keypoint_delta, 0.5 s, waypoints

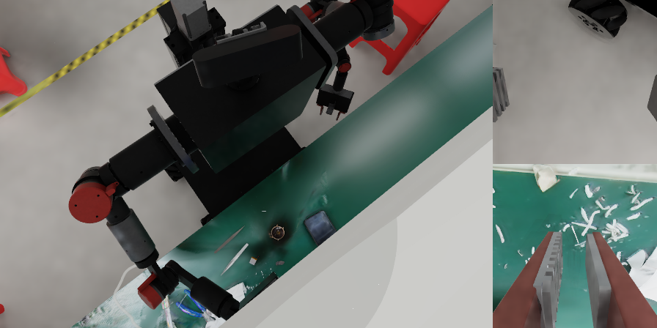R 42 1068 -210, 0 100 0, -76 0 -65, 12. L 384 1425 482, 3 94 -34, -91 17 38, 70. Base. Head -18 52. Camera 1104, 0 98 17, 100 0 0

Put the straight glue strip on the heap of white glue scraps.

R522503714479500506522500493 L500500500 B500500500 E500500
